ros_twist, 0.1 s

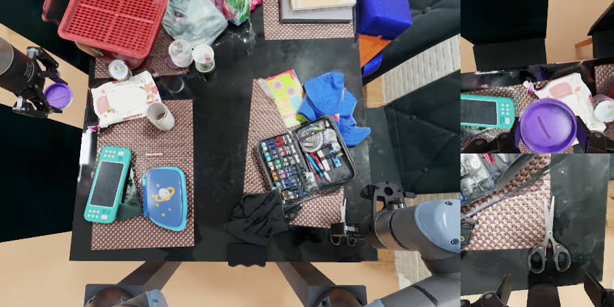R 230 -334 77, -19 3 -98, -12 -99 -1, 88. L 558 390 201, 0 0 -100, 100 -9 0, 66. Camera 330 -17 755, 17 0 -99, 0 -100 0

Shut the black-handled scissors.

right_twist: {linear: {x: -0.003, y: -0.002, z: -0.004}, angular: {x: 0.00, y: 0.00, z: 0.00}}
right_gripper: {position: 0.087}
left_twist: {linear: {x: 0.000, y: 0.000, z: 0.000}, angular: {x: 0.00, y: 0.00, z: 0.00}}
left_gripper: {position: 0.026}
